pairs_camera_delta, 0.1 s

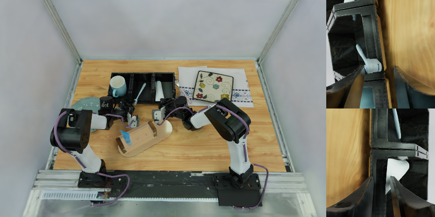R -8 -31 1061, -76 -27 59, -6 -88 -47, 23. L -157 -15 1053, 74 -22 64, -13 88 45, 43. Camera 952, -1 -50 -86

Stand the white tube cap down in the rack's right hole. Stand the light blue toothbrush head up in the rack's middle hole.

R: position x=-5 y=-9 z=-5 rotation rx=+1.2 ry=-0.6 rz=+0.9 grip=-23 | L: position x=+5 y=-13 z=+1 rotation rx=+0.6 ry=+0.0 rz=+0.3 grip=-1
